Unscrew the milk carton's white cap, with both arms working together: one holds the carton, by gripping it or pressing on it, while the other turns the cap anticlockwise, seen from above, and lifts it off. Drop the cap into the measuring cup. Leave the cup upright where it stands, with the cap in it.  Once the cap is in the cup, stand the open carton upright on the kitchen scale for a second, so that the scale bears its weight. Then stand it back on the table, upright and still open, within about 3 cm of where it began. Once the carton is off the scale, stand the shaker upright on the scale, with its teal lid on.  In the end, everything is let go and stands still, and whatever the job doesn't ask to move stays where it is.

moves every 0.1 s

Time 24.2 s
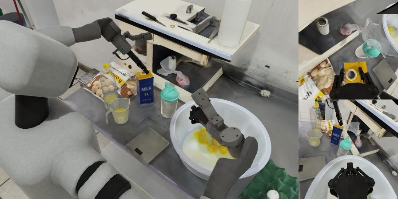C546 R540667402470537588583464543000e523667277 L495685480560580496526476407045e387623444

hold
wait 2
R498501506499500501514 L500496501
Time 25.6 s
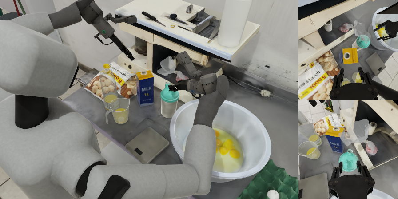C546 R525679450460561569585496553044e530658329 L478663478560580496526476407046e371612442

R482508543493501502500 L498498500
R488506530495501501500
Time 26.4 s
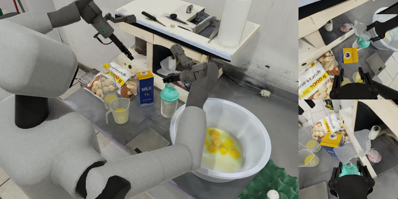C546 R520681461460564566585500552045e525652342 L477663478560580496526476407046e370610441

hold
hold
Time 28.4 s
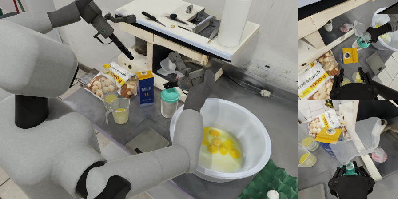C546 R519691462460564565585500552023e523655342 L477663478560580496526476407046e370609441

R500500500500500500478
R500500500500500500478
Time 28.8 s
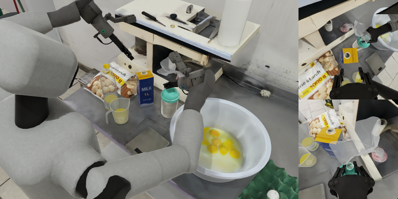C546 R519691462460564565585500552023e523655342 L477663478560580496526476407046e370609441

R498487498
R496480496
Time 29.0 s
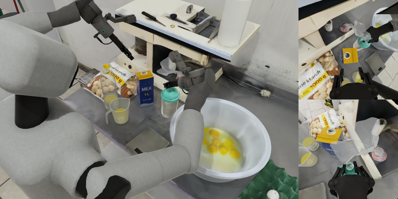C546 R519689461460565565586500552023e524654341 L477663478560580496526476407046e370609441

R487480482501497500490
R479483468501496500490
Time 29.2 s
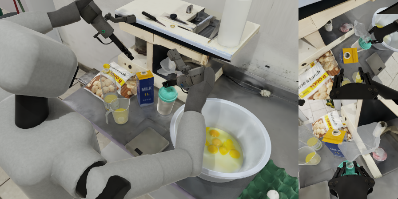C546 R516685456459565564585500553023e526656337 L477663478560580496526476407046e370609441

R473488458501495500490
R471490455501495500490
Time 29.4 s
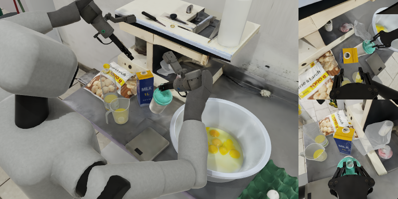C546 R512683450458565563583500555023e528659331 L477663478560580496526476407046e370609441

R471493454501495501490
R471493453501495501490
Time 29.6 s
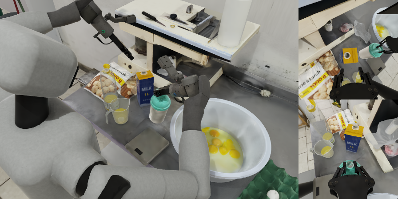C546 R505682438455565562581500559023e529663321 L477663478560580496526476407046e370609441

R472495452501495500490
R473497452501495500490
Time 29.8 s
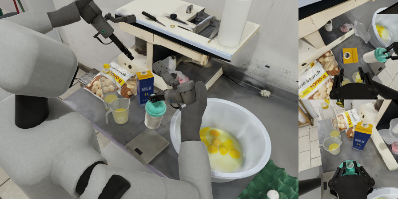C546 R501681431454564561579500561023e530664315 L477663478560580496526476407046e370609441

R474499453500495500490
R475501453500495500490e503501459
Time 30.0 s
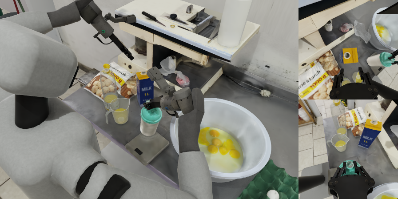C546 R496681421452565559577500563023e530666307 L477663478560580496526476407046e370609441

R481504464501496500490e501499466
R488509474
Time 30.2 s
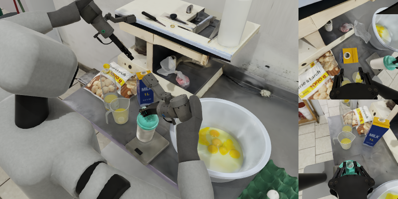C546 R491683412450565558576500566023e530666299 L477663478560580496526476407046e370609441

R493510487
R496509496
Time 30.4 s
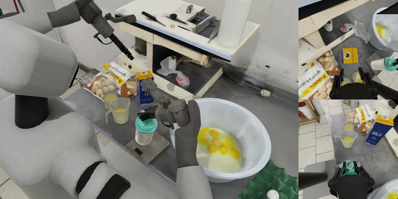C546 R490684410450564558575500566023e530667296 L477663478560580496526476407046e370609441

R499507500
R501508500
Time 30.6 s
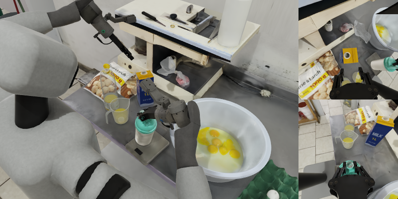C546 R489684410449563558575499567023e529667295 L477663478560580496526476407046e370609441

R501507499
R502507499
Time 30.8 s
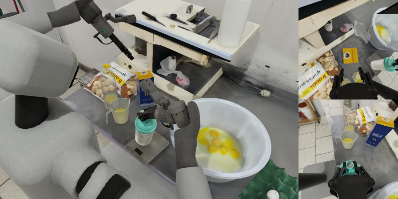C546 R489685410449563558575499567023e529667295 L477663478560580496526476407046e370609441

R502507499
R502506499
R502506499
R502506499
R502506499
R502506499
R502507499498501500524
R502506499498501500524
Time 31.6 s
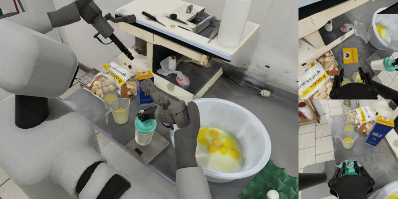C546 R490686410449564558575499566033e529667295 L477663478560580496526476407046e370609441

R502505499498500500519
hold
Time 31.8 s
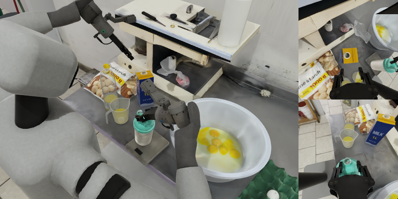C546 R490686410449564558575500566045e529667295 L477663478560580496526476407046e370609441

hold
hold
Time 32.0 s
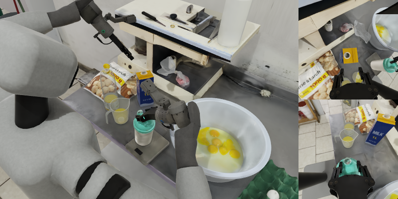C546 R490686410449564557575500566045e529667295 L477663478560580496526476407046e370609441

hold
R500496500
R500492500
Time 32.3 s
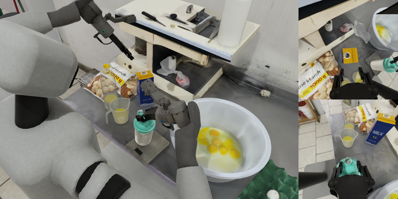C546 R490686410450565557575500566045e530667296 L477663478560580496526476407046e370609441

R500481500
R500471499
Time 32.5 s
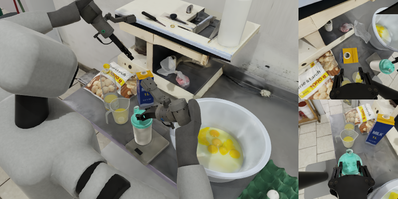C546 R490683409449565556575501566045e531665296 L477663478560580496526476407046e370609441

R509464491
R517463483
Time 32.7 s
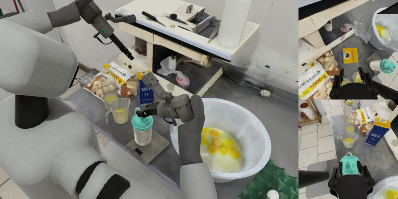C546 R492676406449565556575501566045e533663295 L477663478560580496526476407046e370609441

R524473477
R525482474e510475467
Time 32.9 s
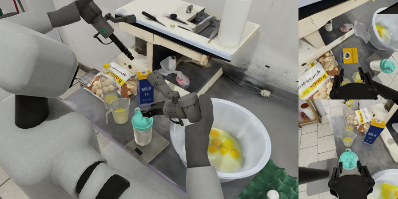C546 R497671401449564557575501567045e535658290 L477663478560580496526476407046e370609441

R519491479e507477471
R514496487
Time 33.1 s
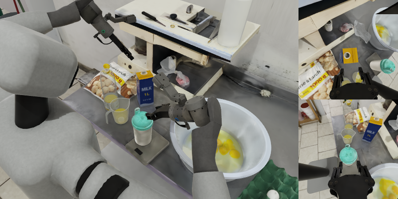C546 R501670398450565557575500566045e536654285 L477663478560580496526476407046e370609441

R504498494
R500498498
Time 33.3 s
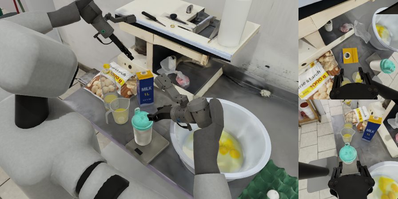C546 R502670397450565557575500566045e536653284 L477663478560580496526476407046e370609441

R498498500
R498497500
R498497500
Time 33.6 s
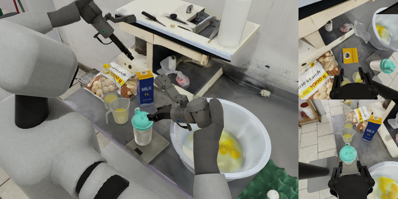C546 R502669396450565557575500566045e536653284 L477663478560580496526476407046e370609441

R499498500
hold
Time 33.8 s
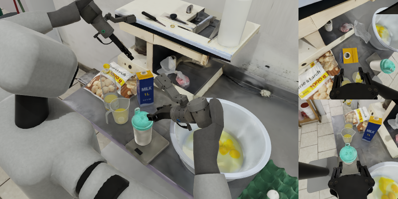C546 R502669396450565557575500566045e536653284 L477663478560580496526476407046e370609441

hold
hold
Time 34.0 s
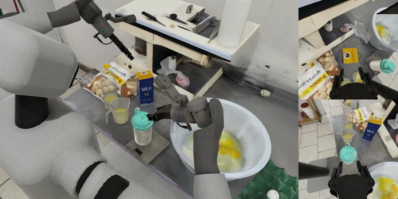C546 R502669396449565557575500566045e536653284 L477663478560580496526476407046e370609441

hold
hold
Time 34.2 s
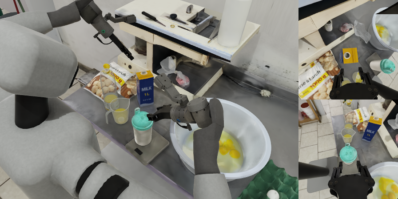C546 R502669396449565557575500566045e536653284 L477663478560580496526476407046e370609441

hold
hold
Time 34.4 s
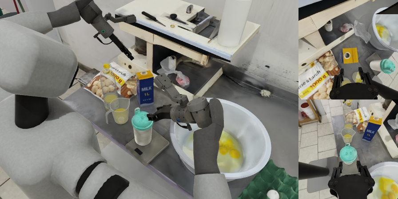C546 R502669396449565557575500566045e536653284 L477663478560580496526476407046e370609441

hold
hold
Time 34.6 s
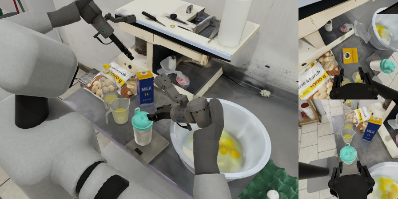C546 R502669396449565557575500566045e536653284 L477663478560580496526476407046e370609441

hold
hold
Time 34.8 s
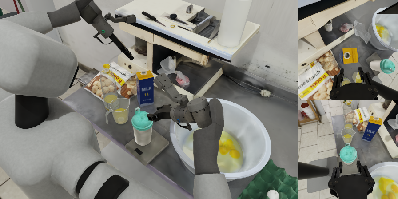C546 R502669396449565557575500566045e536653284 L477663478560580496526476407046e370609441

done
